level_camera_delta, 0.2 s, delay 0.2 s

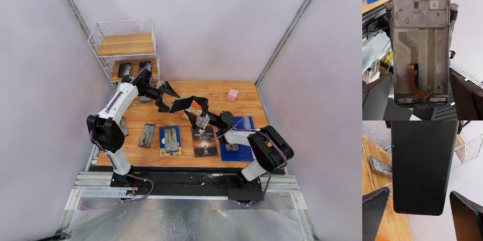R 38 602 449, -91 -23 34, 36 -85 39, 84. L -38 557 425, 92 37 -11, 38 -83 41, 76. Camera 864, -1 86 51, 100 1 0

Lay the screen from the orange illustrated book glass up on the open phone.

R498498502500500500501 L503499497500501499486
